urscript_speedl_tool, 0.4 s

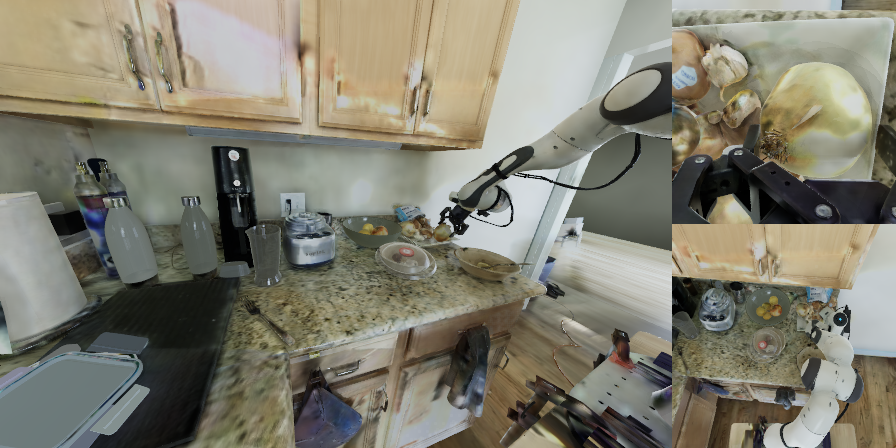R 582 316 924, -16 89 43, 28 46 -84, 88. Camera 392, 1 31 95, 100 -4 0

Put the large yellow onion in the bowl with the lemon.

speedl(in_tool([0.000, 0.001, 0.020, -0.01, 0.00, -0.01]), a=5)
rq_move(0)
